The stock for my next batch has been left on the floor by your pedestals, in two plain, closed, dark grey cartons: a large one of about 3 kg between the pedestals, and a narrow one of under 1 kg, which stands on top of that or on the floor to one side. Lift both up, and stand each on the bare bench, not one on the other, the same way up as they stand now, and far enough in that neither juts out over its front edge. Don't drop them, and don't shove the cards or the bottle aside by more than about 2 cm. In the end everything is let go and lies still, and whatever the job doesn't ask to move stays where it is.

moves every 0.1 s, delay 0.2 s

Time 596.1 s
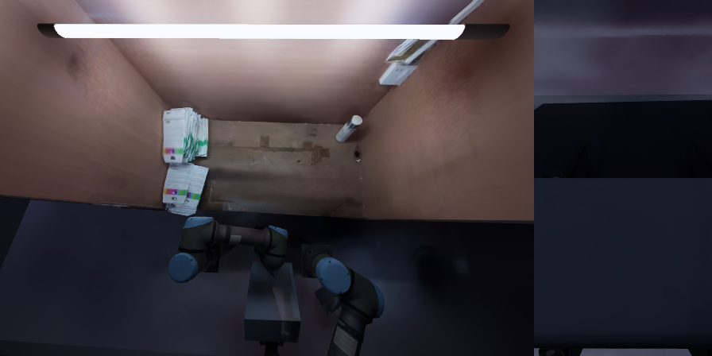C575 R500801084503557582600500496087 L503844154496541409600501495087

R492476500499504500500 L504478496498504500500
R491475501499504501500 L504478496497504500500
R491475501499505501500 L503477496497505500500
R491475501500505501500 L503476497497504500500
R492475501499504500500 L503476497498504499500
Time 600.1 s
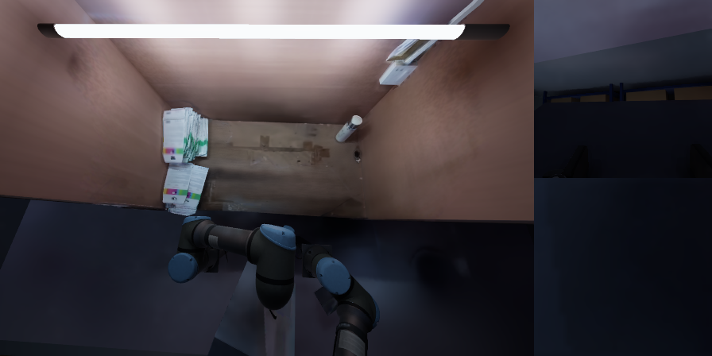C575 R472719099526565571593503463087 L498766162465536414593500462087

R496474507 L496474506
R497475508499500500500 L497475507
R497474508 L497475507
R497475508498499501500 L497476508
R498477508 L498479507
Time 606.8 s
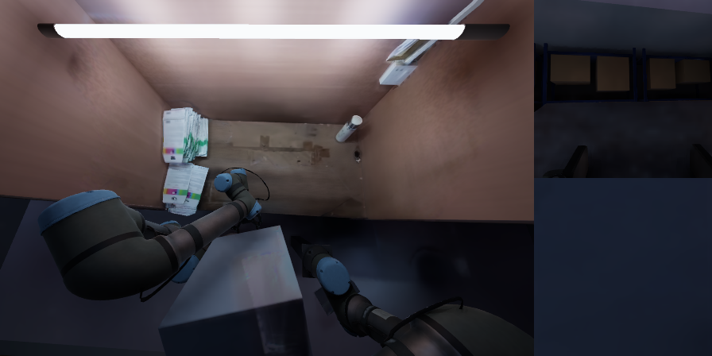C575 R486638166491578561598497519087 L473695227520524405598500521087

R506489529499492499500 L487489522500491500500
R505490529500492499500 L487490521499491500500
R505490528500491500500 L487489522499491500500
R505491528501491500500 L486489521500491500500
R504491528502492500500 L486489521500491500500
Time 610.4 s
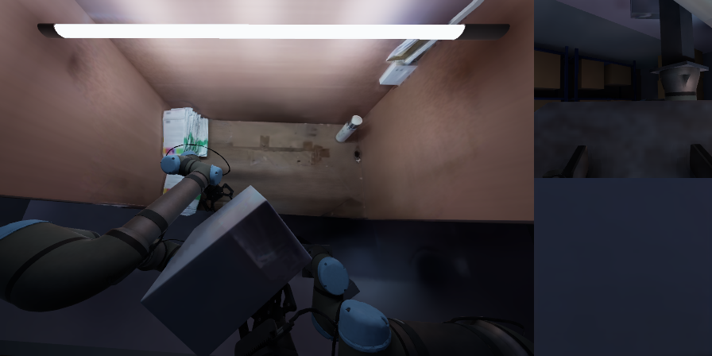C575 R490626206469577556581490558087 L451683257560525424579500562087

R499495509501497501500 L493497504500496500500
R498496510501496501500 L492497505500496500500
R498496512501495500500 L490497506500495500500
R497496513501495500500 L489497507500495500500
R497495517501495500500 L487497508500494500500
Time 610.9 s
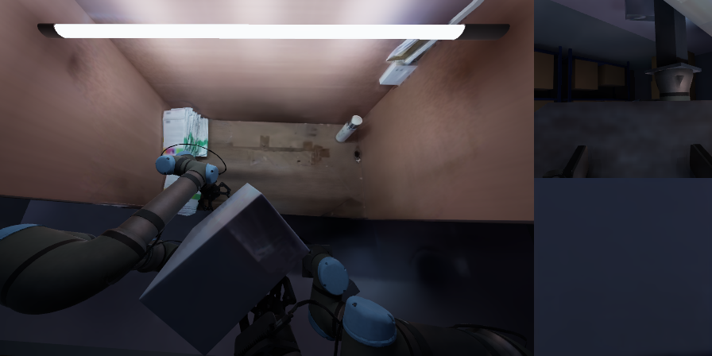C575 R490625211467576556578488562087 L447682259564526427575500566087

R496495518501494500500 L486497509500493500500
R496496521501493500500 L485497510499493500500
R495497522501493500500 L485498510499492500500
R495497524501493500500 L485498511499492500500
R495498524501493499500 L485499510500492500500
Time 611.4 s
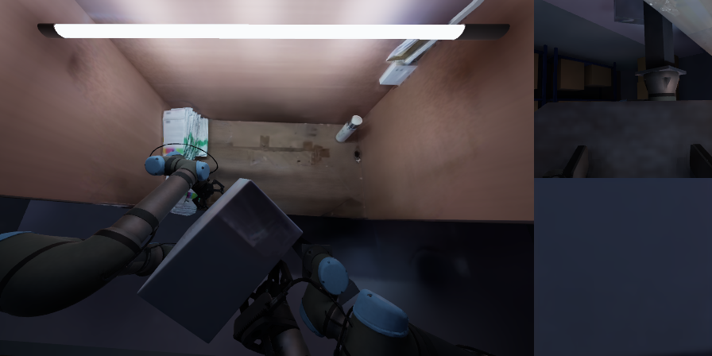C575 R489624219463576553572487568087 L441682263570525434569500573087

R496498524501493499500 L487499511500492499500
R497498525501492499500 L488500511500492499500
R498499526501492500500 L490500512500492499500
R499499526502493500500 L491500512500492500500
R501499525502493500500 L493500512499493500500
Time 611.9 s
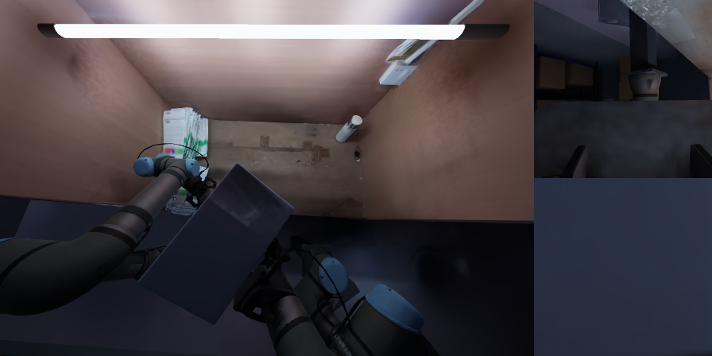C575 R487624230459577549563485576087 L435682268578525443559500581087

R502499526501493499500 L495501512499493500500
R504500526501493500500 L497501513499493500500
R504500525501493500500 L498501513500492500500
R506500525502493501500 L500501513500493500500
R507501524502493500500 L501501512500493500500
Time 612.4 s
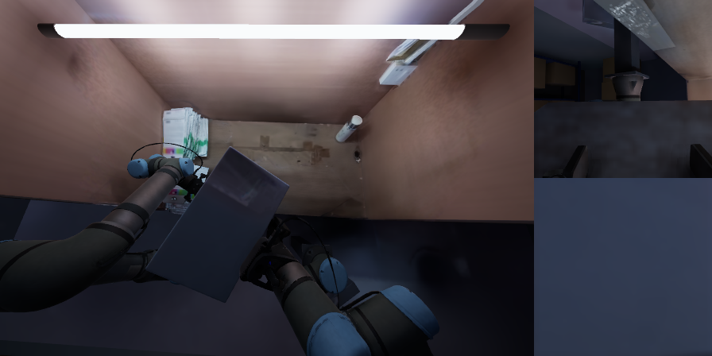C575 R489625242455577546555483582087 L432683274584525452550500587087

R508501524502493501500 L503501512500493500500
R509502523501494501500 L503501512500493500500
R511502524501494502500 L506501514501494501500
R511502523502494502500 L506500514501494501500
R513503524503494502500 L508501514501494501500
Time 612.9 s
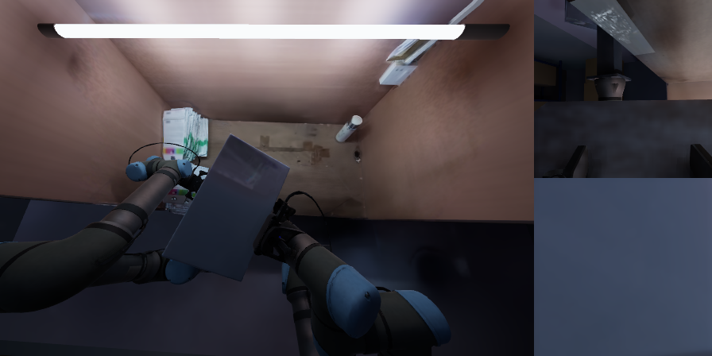C575 R493627253450576542547483586087 L433685279588526461541500591087

R513504523503494502500 L508500513501494501500
R515505524502495502500 L510500515501495502500
R516505524502495503500 L510500516501495502500
R518506525502496503500 L512499517501495502500
R518506525503495503500 L513499517501495502500
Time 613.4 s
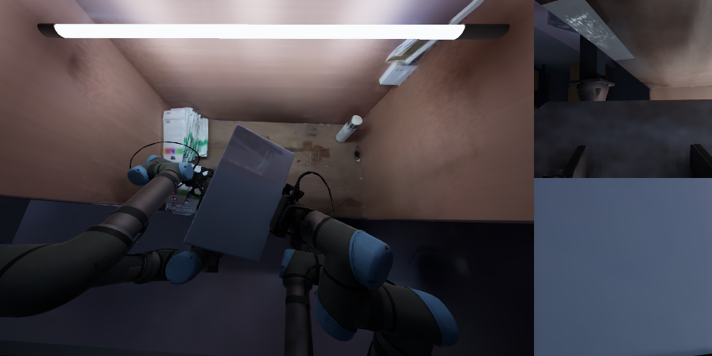C575 R501630266444573540540482590087 L437686287590529469532500595087

R519506524502496503500 L514498518501496503500
R519506523502496504500 L515498518501497503500
R520506522502497504500 L516497519501497503500
R521505522503497504500 L517497518501497502500
R522506522503498503500 L518498517501497502500
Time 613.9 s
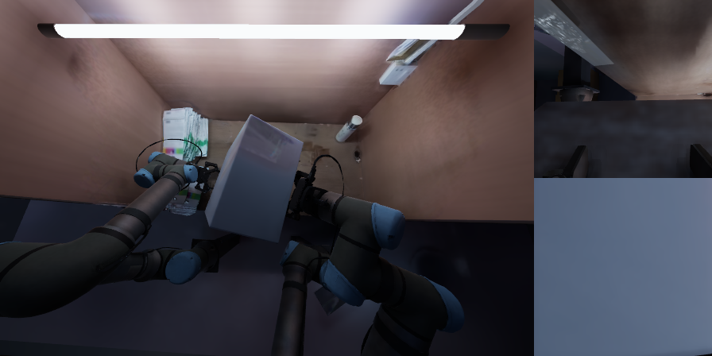C575 R511634276439570538536482591087 L443686295590535474527500596087

R522506521503498503500 L519498517501497502500
R522506520503498503500 L520499516501497502500
R523506519502498503500 L521500516501498502500
R524506519502498503500 L522501514500498501500
R524506519502498503500 L522501514500498502500
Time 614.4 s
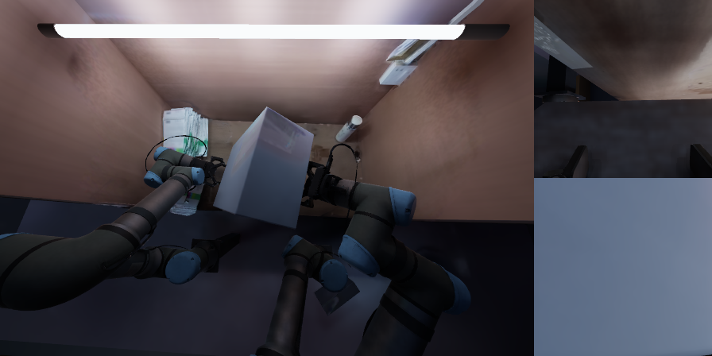C575 R521638285435566538535481592087 L451687301590539478523500597087

R524507518502498502500 L523502513501498502500
R523507516502498502500 L523502512501498503500
R523507515502498501500 L523504509501498502500
R524507514502498502500 L523503508501498502500
R523506513502498501500 L524504506501498502500
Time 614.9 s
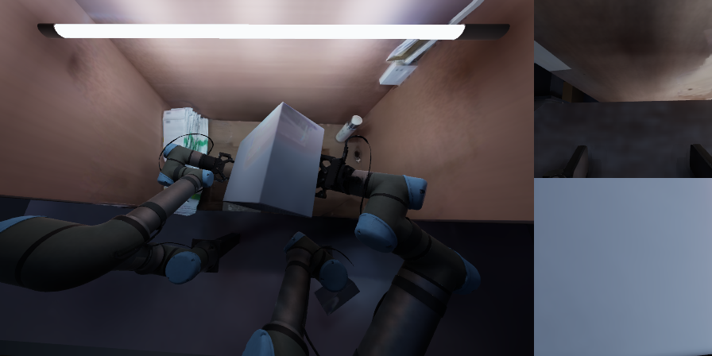C575 R533642292432564537533481593087 L460689307588543481520500598087

R524506512502498501500 L525504506501498502500
R524505512502498500500 L525505504500497502500
R525506511502497500500 L525505503500497501500
R525506511502497500500 L525505501500497501500
R525506510502497500500 L526506501501497501500
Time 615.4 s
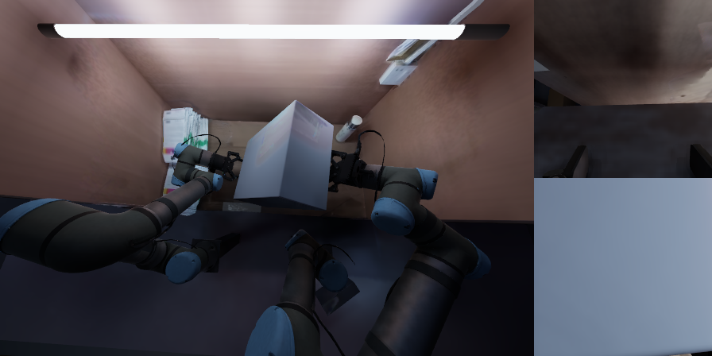C575 R546647298430562536530480593087 L472693310587547486516501599087

R524506510502498500500 L525507501
R523507509502498500500 L523508500501498501500
R518509507 L518510500500498501500
R514510506502498500500 L514511500
R507511503 L508512500
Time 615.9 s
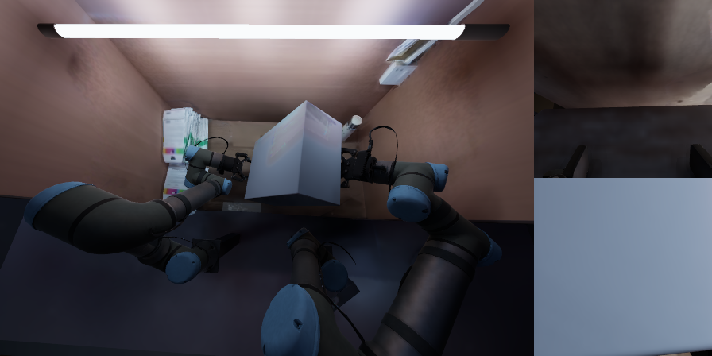C575 R556651301429562535527478594087 L482698310586550490512500599087

R502511502 L504511500
R499508501 L501508500
R498506501 L499506500
R498502501
R498500501
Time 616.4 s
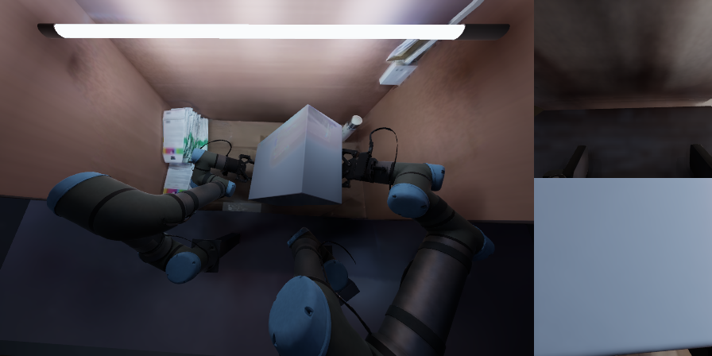C575 R558656302429561534526478594087 L483703310586550490511501599087

R498498501 L501497500
R498498501 L501497500
R498498501 L501497500
R499498501 L501497500
R499498501 L501497500
R499498501 L501497500
R499498501 L501497500
R499498501 L501497500
R499498501 L501497500
R499498501 L501497500
R499498501 L501497500
R499502501 L501501499
R499505501 L501506498
R499507501 L501510497
R499507501 L501510497
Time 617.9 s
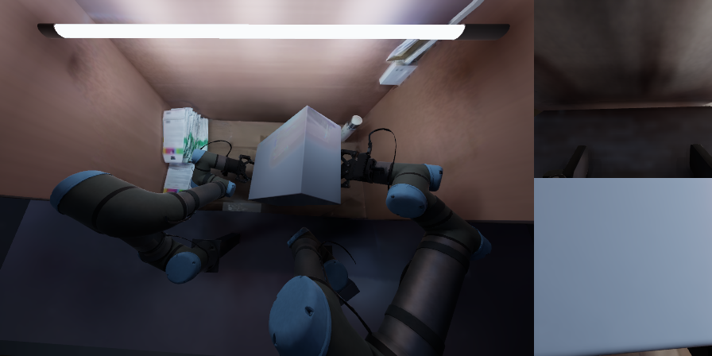C575 R557657302429561534526478594087 L483705310586550490511501599087

R493501502500500497500 L501512498500500500500
R487495502499500495500 L502514499501500502500
R478489503499500492500 L501519499501500505500
R476488503499500491500 L500521499501500506500
R474485504499500489500 L494523500500500508500
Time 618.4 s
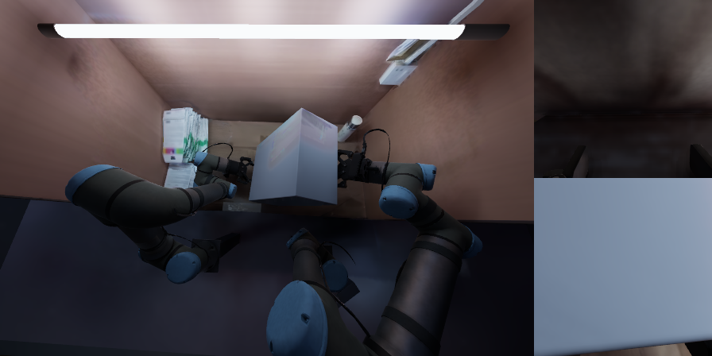C575 R553657303433567533524477594087 L483712310585553491511500599087

R475484503499500489500 L489522501501500509500
R486478502500500492500 L485521501501500511500
R496475501500500496500 L485519501502500510500
R505475500 L484514501501500508500
R505480500 L484510502501501506500
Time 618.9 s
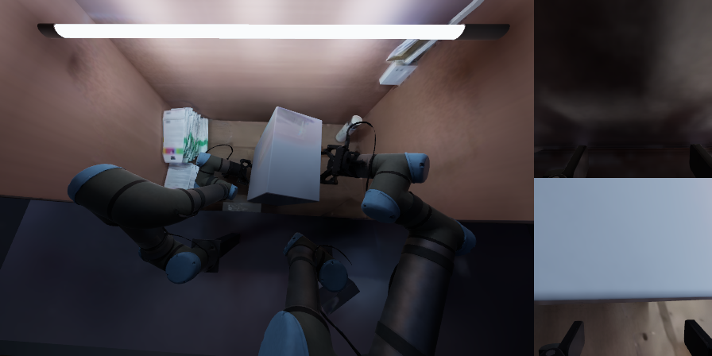C575 R546649303442575532521475595087 L479721310576564491511500599087

R504488500 L484502502500500503500
R502493500 L486497503
R501497500 L487489502
R500497500 L487486502
R499498501 L487481502
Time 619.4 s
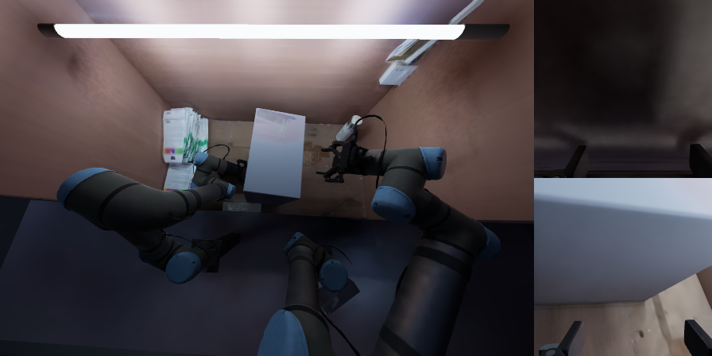C575 R548644303442575532521476595087 L472723311573568491511501599087

R499498501 L486480502
L484475503
L483473503
L488482502
L495492501
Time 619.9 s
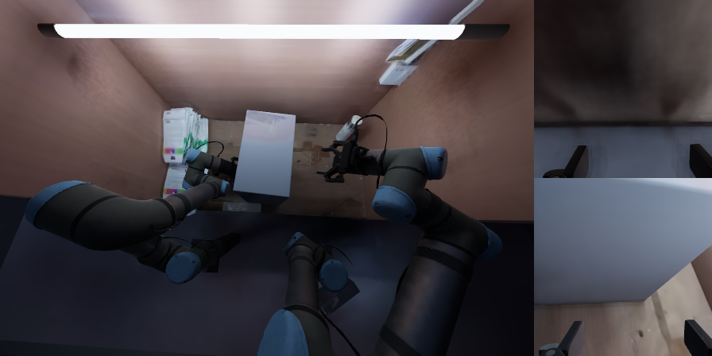C575 R548644303442575532521476595087 L465714312573568491511501599087

hold
hold
hold
R508507491498502499500
R515515482497505498500
R525527469494508497500
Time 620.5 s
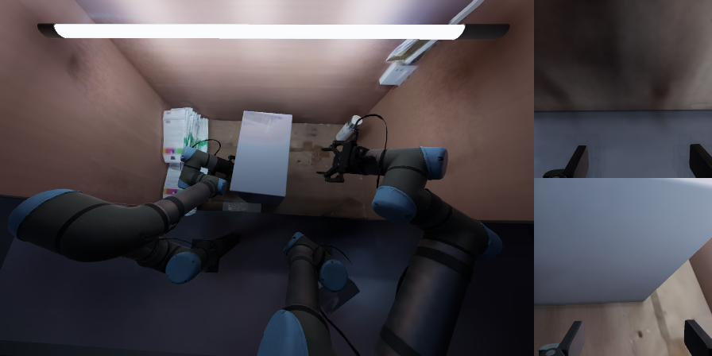C575 R548644303442575533521475595087 L464712312573568492511500599087

R528532463493509496500
R535539453490511495500
R539543448489513495500
R542547444489514495500
R542548443489515495500
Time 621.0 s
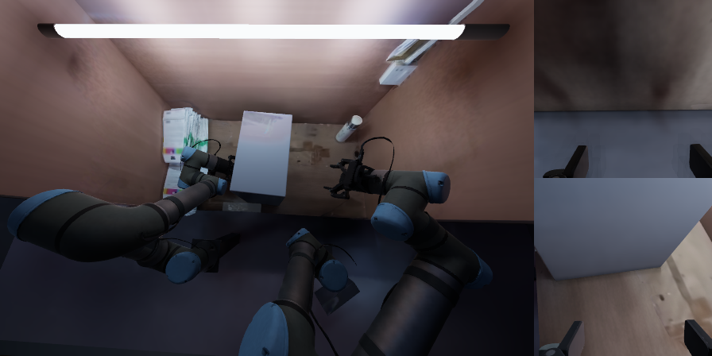C575 R562659285453583531535485592087 L464712312573568492511500599087

R541547442488515495500
R541547442487515496500
R540547442487515498500
R540547441488515498500
R540546440489516500500
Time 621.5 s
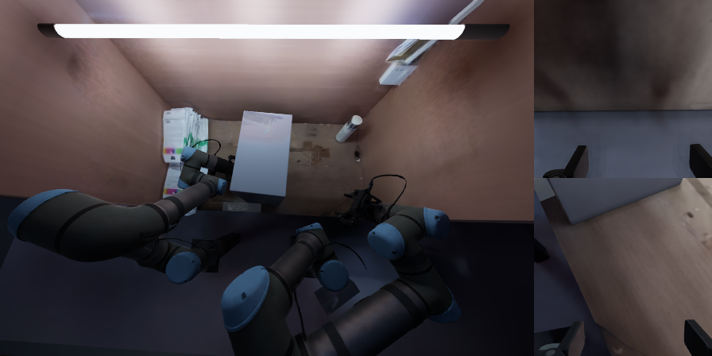C575 R581680259466591524556499583087 L464712312573568492511500599087

R540545439489516502500
R538543439490518505500
R537542438490518506500
R535542436492520506500
R534542435493520506500
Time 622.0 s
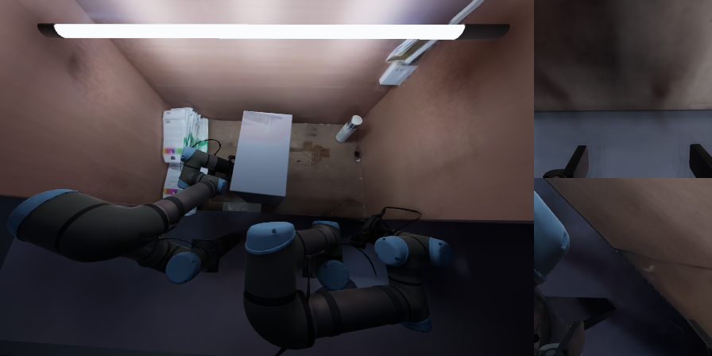C575 R601702228468593517578516561087 L464712312573568492511500599087

R532542435495521506500
R531542435496521506500
R529543435498522505500
R527544435498523504500
R524546436499523503500
